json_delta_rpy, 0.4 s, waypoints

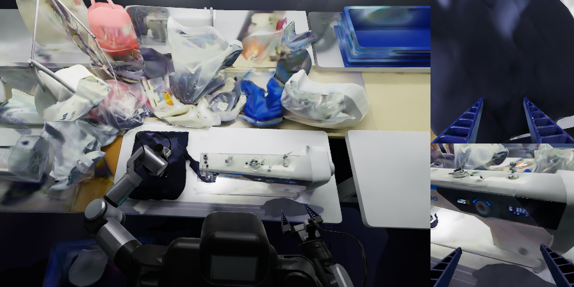R 240 -311 221, 92 27 -29, 28 -96 0, 103. L 414 327 111, 13 11 -98, -46 -87 -16, 55. Camera 61 6 1283, 41 3 -91, 3 -100 -2

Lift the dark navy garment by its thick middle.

{"left": {"position": {"x": 0.0, "y": -0.3, "z": -1.8}, "rotation": {"roll": 0.2, "pitch": 0.3, "yaw": 0.1}, "grip": 0.52}}
